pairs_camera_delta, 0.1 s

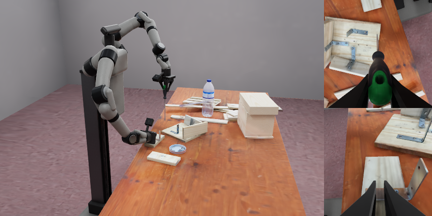R -51 168 1899, 38 2 93, 91 16 -38, 10. L 24 -113 1954, 0 94 34, -79 -21 58, 24. Camera 847, 0 -94 -34

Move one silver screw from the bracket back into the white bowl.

R: position x=-9 y=+0 z=+2 rotation rx=-0.4 ry=-0.3 rz=-0.4 grip=+1 | L: position x=+0 y=+0 z=+0 rotation rx=+0.0 ry=-0.1 rz=-0.1 grip=-11
